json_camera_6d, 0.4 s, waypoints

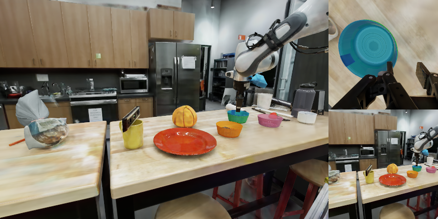R 406 -7 845, 10 88 46, -39 46 -80, 40. Camera 299, -1 -97 -24
{"arm": {"position": [0.406, -0.007, 0.845], "rotation": [0.914, 0.098, -0.394, -0.393, 0.456, -0.799], "gripper": 0.040}}

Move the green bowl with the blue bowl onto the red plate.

{"arm": {"position": [0.411, -0.012, 0.851], "rotation": [0.919, 0.083, -0.385, -0.377, 0.468, -0.799], "gripper": 0.040}}
